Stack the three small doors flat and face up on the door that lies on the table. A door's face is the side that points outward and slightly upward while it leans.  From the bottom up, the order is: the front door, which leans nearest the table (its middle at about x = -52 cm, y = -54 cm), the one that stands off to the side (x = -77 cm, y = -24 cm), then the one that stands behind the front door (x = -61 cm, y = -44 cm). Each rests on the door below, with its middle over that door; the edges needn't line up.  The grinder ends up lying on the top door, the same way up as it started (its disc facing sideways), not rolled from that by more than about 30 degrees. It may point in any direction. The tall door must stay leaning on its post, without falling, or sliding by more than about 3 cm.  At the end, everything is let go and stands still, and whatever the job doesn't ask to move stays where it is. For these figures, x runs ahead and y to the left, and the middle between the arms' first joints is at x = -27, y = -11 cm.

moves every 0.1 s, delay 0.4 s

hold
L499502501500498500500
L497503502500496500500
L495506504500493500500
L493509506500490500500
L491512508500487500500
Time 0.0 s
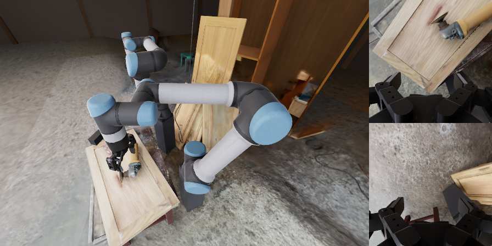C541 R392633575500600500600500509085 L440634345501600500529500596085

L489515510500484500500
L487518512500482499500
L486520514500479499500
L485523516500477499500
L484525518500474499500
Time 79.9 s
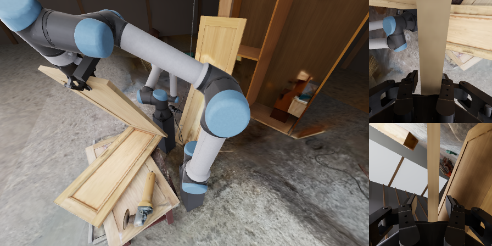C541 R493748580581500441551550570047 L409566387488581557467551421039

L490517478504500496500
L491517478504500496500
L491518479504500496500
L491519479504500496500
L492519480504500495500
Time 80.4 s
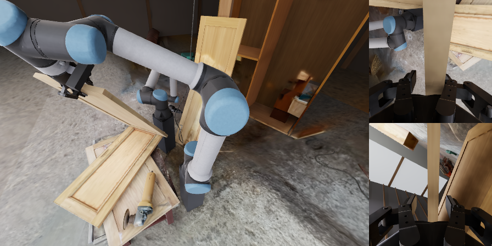C541 R493748580581500441551550570047 L407568381489579560467554422039

L492520480504500495500
L492520480504500495500
L492520480504500495500
L492521480504500495500
L492520481504500495500
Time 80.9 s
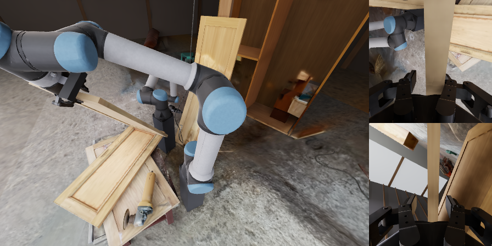C541 R493748580581500441551550570047 L405572375490577563468557425039

L492521481504500495500
L493521481504501495500
L493521481504501495500
L493522481504501495500
L493522482504501495500
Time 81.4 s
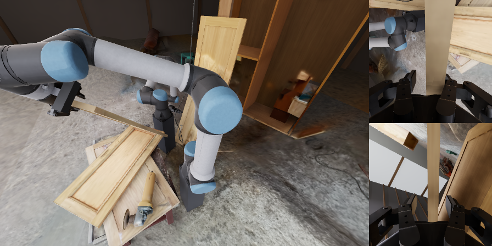C541 R493748580581500441551550570047 L402576370493575566469561427039

L493522482505500495500
L493522482505500495500
L493521482505500495500
L493519481504501495508
L492518480504501495508
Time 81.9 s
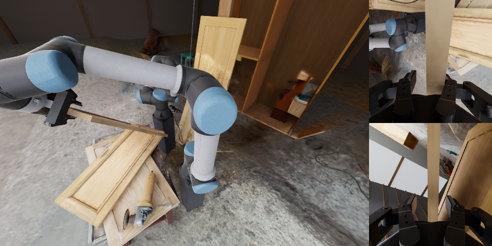C541 R493748580581500441551550570047 L400581364496573568470564430039

L492516479503501496508
L492516478503501496508
L492515477503500496505
L492515477503500496500
L492515477504500496500
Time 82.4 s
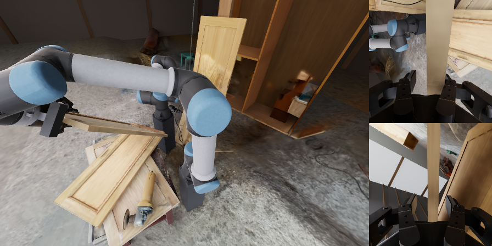C541 R493748580581500441551550570047 L398585359498570571471568432040

L493513482503500496500
L494513482503500496500
L494514482503500496500
L493515480503501496500
L493516479503501496500
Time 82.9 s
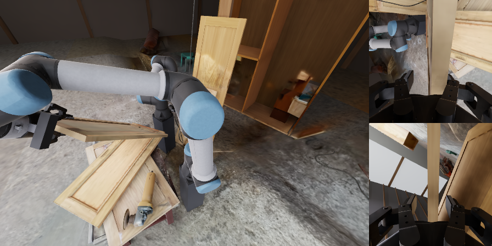C541 R493748580581500441551550570047 L395589352501568573472570435047

L493516478503501496500
L493516478503500496500
L493516478504500496500
L493516479504500496500
L494518481504500496500
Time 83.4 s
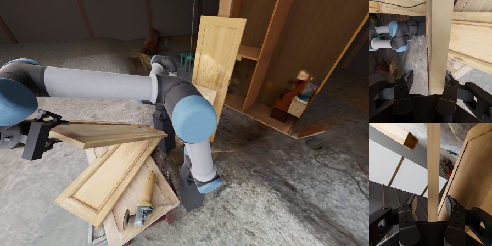C541 R493748580581500441551550570047 L393591347503567575473572437047

L494521482504500496500
L495523484504500496500
L495524485505500496500
L496525485505500496500
L496525486505500497500
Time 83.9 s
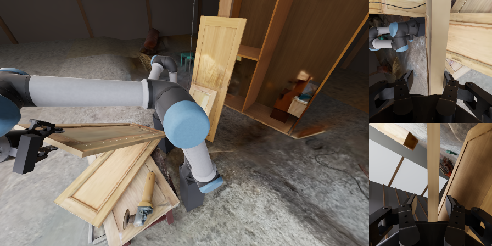C541 R493748580581500441551550570047 L391595341504564577474575439047

L496525486505500497500
L496524487505499497500
L496524487505499496500
L496525487505499496500
L497525486505500496500
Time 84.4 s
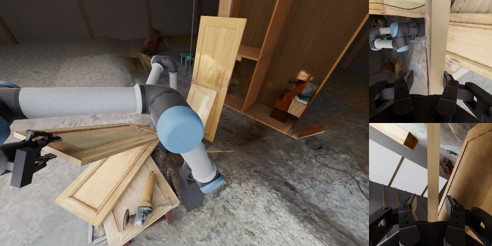C541 R493748580581500441551550570047 L389601337506561579475577442047

L497526486505500496500
L497526486505500496500
L496526486505500496500
L496526486505499496500
L496524487505499496500
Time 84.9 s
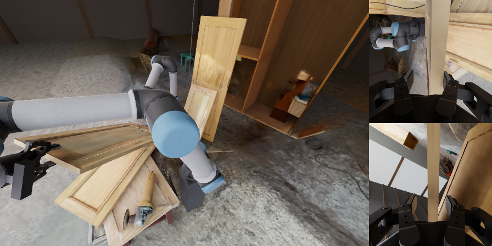C541 R493748580581500441551550570047 L387606334506558581476580445047

L497524487504499497500
L497524488503500497500
L497525488502500498500
L497526488
L497527488
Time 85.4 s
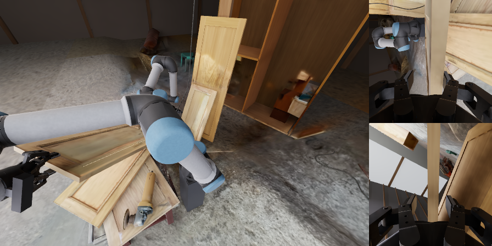C541 R493748580581500441551550570047 L386612330508555583478582448047

L498528488
L498528488
L499527488
L499527488
L499528489501499497500
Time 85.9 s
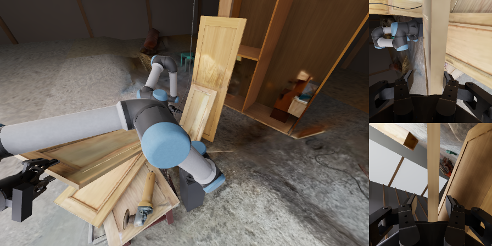C541 R493748580581500441551550570047 L384618327508554584477583449047

L499529489501499497500
L499529489501499497500
L499529489
L500530489
L500530489
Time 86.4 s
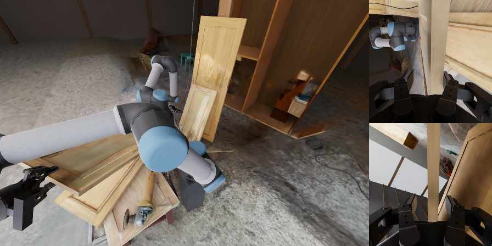C541 R493748580581500441551550570047 L383624324508554584477583449047

L500529490
L500529490
L500529491
L500529491
L500530491
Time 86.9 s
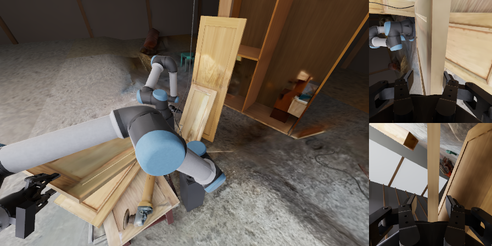C541 R493748580581500441551550570047 L382631321507554584478583449047

L501530491
L501530491
L501530491
L501529492
L501529492
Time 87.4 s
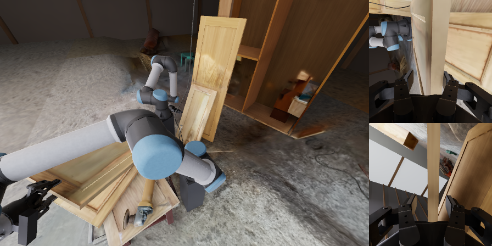C541 R493748580581500441551550570047 L380638318507554584478583449047

L501529492
L501530493
L502531493
L502531493
L502531493
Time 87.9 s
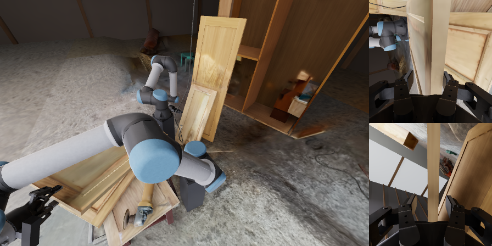C541 R493748580581500441551550570047 L379645316507554584478583449047

L502531493
L502530493
L502530494
L503530494
L503530494
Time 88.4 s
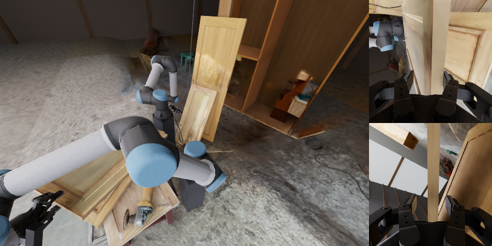C541 R493748580581500441551550570047 L379652314507554584478583448047

L503531495
L503531495
L503531495
L503531495
L503530495
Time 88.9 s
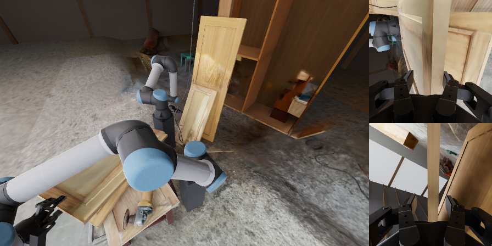C541 R493748580581500441551550570047 L378659312507554584478583448047

L503530496
L504530496
L504531496
L504531496
L504531497
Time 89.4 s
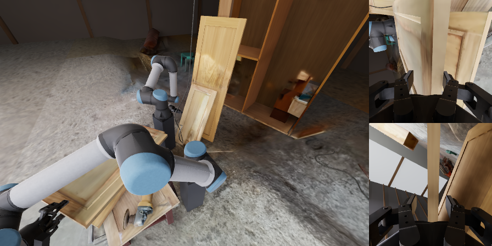C541 R493748580581500441551550570047 L377666311507554584478583448047

L504532497
L504532497
L505530497
L505530497
L505530498
